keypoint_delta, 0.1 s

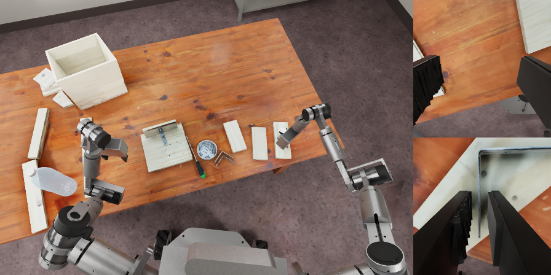R 389 1139 442, 0 100 -1, 73 1 68, 15. L -366 1015 329, 0 100 -1, 100 0 -9, 72. Camera 1172, 1 92 38, 100 -1 0

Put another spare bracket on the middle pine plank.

R501494500501499505494499499
